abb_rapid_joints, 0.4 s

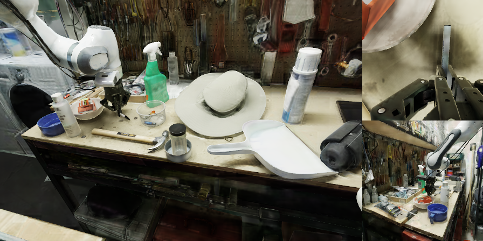R joints -36 21 21 -122 -3 144 105, 571 -130 14, 6 11 -99, 87 -49 0, 8. Camera -53 -614 453, 79 26 -56, 27 -96 -6
MoveAbsJ [-35.6,20.7,21.1,-121.6,-2.7,143.7,104.7], vmax, fine, tool0;
g_MoveTo 8.2;

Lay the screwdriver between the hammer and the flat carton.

MoveAbsJ [-35.8,19.3,21.5,-121.2,-2.1,142.1,104.5], vmax, fine, tool0;
g_MoveTo 25.8;
